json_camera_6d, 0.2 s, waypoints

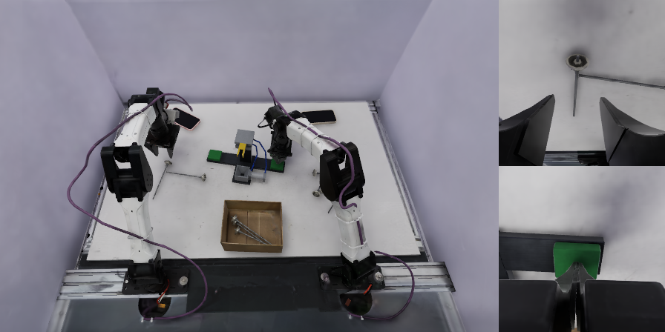R 112 -24 1059, 3 29 96, 99 13 -7, 0. L -318 -50 1023, -2 42 91, 99 15 -4, 53. Camera 926, 0 -53 -85
{"right": {"position": [0.112, -0.024, 1.059], "rotation": [0.148, -0.946, 0.288, 0.989, 0.134, -0.069], "gripper": 0.000}, "left": {"position": [-0.318, -0.050, 1.023], "rotation": [0.152, -0.893, 0.423, 0.988, 0.147, -0.044], "gripper": 0.053}}

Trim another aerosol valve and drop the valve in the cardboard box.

{"right": {"position": [0.112, -0.018, 1.069], "rotation": [0.147, -0.944, 0.295, 0.989, 0.131, -0.075], "gripper": 0.000}, "left": {"position": [-0.321, -0.046, 1.041], "rotation": [0.221, -0.866, 0.448, 0.975, 0.184, -0.126], "gripper": 0.054}}
